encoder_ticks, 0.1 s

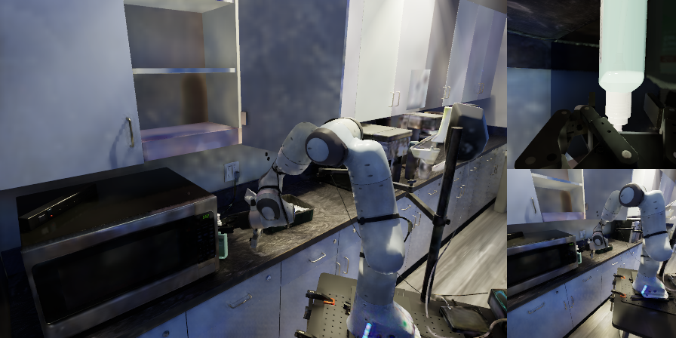R joints -1 17 -22 -134 143 130 -158, 633 -186 352, 95 7 -30, -8 100 -2, 61. Camera 111 872 999, 30 -90 -32, -95 -32 0
2034,2242,1794,528,3675,3529,247,61

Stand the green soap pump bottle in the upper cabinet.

2039,2244,1788,534,3671,3538,264,21
